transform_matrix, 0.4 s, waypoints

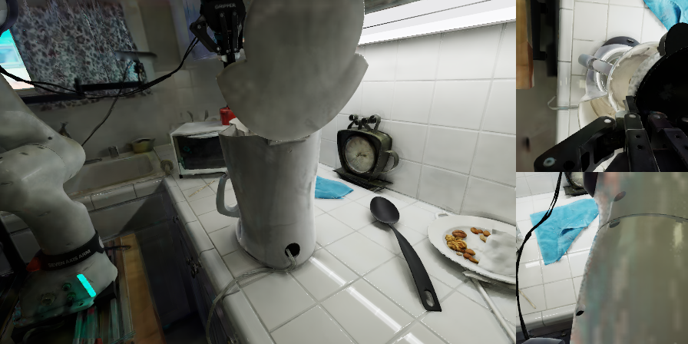R 392 -217 411, 8 18 -98, 100 3 9, 5. Camera 159 -707 403, 45 81 -37, 85 -52 -10
matrix: -0.046 0.996 0.082 0.392 0.984 0.031 0.177 -0.217 0.174 0.089 -0.981 0.411; gripper: 0.005

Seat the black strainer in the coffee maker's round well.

matrix: -0.046 0.995 0.087 0.391 0.984 0.030 0.178 -0.219 0.174 0.094 -0.980 0.352; gripper: 0.000
